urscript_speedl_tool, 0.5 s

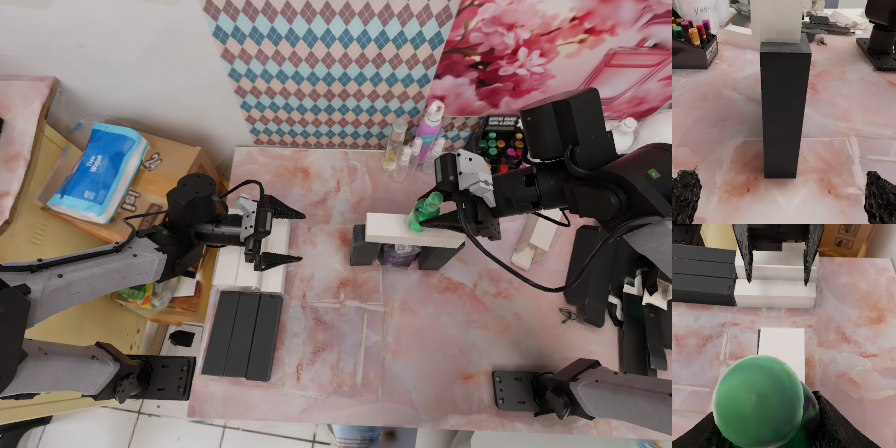R 130 453 194, -79 61 4, 4 -3 100, 36. L -80 584 200, 97 24 -3, -3 0 -100, 83. Camera 725, -1 93 36, 100 1 0

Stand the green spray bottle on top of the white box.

speedl(in_tool([0.000, -0.001, 0.002, 0.00, 0.00, 0.00]), a=5) # right
rq_move(50) # right
speedl(in_tool([0.000, 0.000, 0.000, 0.00, 0.00, 0.00]), a=5) # left
rq_move(30) # left
